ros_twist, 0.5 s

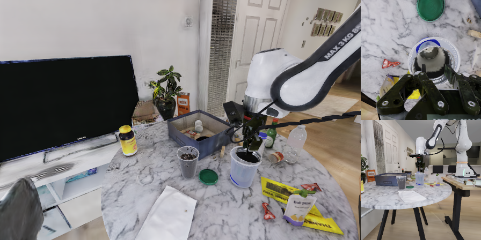R 491 32 168, 1 -1 -100, 63 -78 1, 42. Camera 334 529 529, 65 -61 -45, -70 -72 -3

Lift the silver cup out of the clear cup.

twist: {linear: {x: -0.002, y: 0.000, z: -0.029}, angular: {x: 0.00, y: 0.00, z: 0.02}}
gripper: {position: 0.042}
